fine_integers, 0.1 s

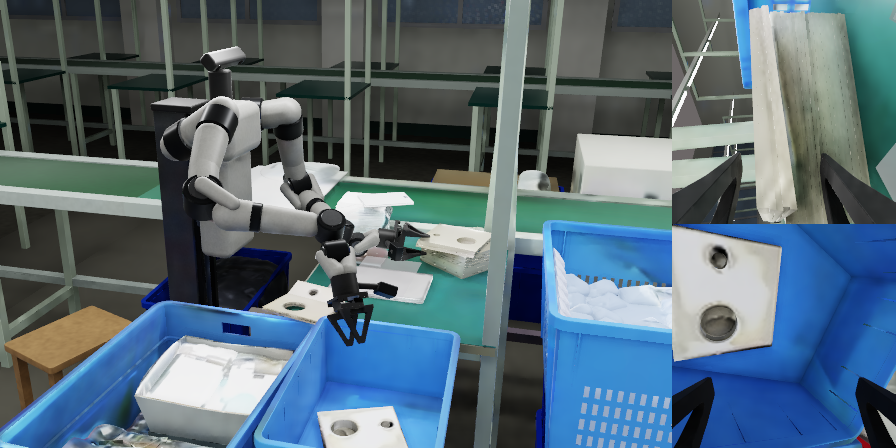R 515 -425 88, 34 -41 -85, 51 -67 53, 89. L 511 187 70, 93 35 -15, -14 -6 -99, 49. Camera 934 -1643 812, -33 88 -34, 94 35 0
51546,-42541,8792,24637,8402,2737,8899,51143,18697,7042,-14882,10264,-8859,4938

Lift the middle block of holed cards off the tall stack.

50586,-42316,7358,24920,8545,2370,8961,51221,18751,7228,-14890,10291,-8884,4941
